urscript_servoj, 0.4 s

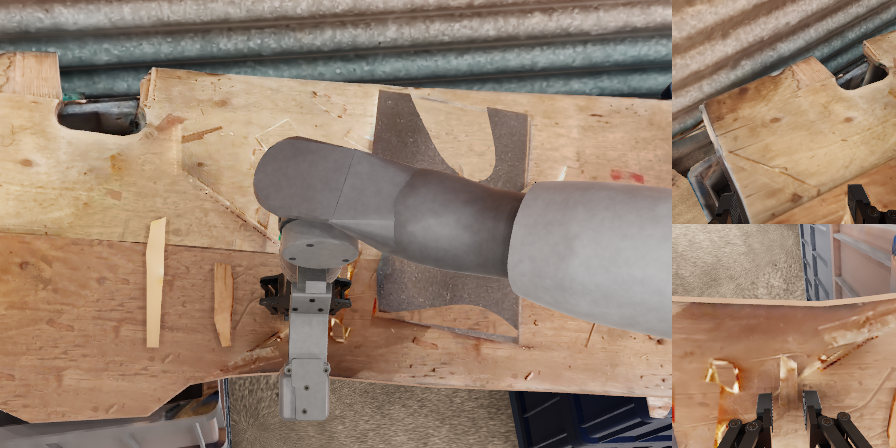R joints 104 16 -126 -87 2 -23 55, 399 -56 17, -2 0 -100, 1 100 0, 20. L joints 2 53 -30 -104 -24 58 -55, 467 411 197, 74 -36 -57, -43 -90 1, 72. Camera 150 -2 845, 38 -10 -92, -4 -99 10
servoj([1.8077, 0.2860, -2.2018, -1.5218, 0.0343, -0.4019, 0.9614]) # right
rq_move(184) # right
servoj([0.0343, 0.9282, -0.5317, -1.8146, -0.4145, 1.0048, -0.9656]) # left
rq_move(0) # left

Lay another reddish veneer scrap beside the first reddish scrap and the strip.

servoj([1.8615, 0.3732, -2.1997, -1.5169, -0.1430, -0.6954, 0.8777]) # right
rq_move(134) # right
